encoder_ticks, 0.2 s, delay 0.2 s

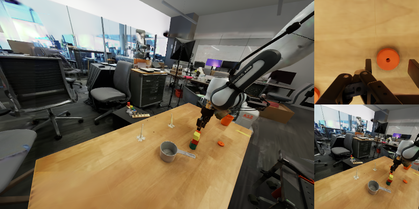R joints 1 41 -6 -117 7 158 -8, 577 -53 48, 0 -2 -100, 3 100 -2, 56. Camera 385 557 452, 66 -61 -44, -63 -77 12
2062,2517,1981,719,2125,3846,1954,56

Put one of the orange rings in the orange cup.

2053,2532,1992,739,2129,3841,1933,56
